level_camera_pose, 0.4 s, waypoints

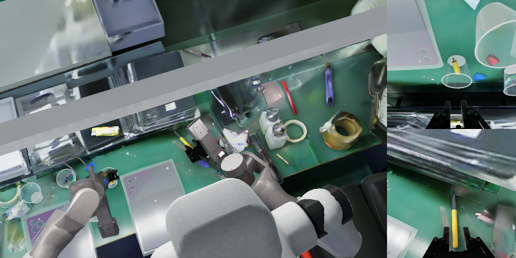R -6 1296 515, -50 67 55, 75 1 67, 22. L -258 1230 400, -5 86 50, -97 7 -22, 17. Camera 1329, 0 92 40, 100 0 0
R498824379450567555575501567022 L435808350495586550403507478017

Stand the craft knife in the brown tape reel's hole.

R497828380450567555574500567023 L436808350494586551403507478016
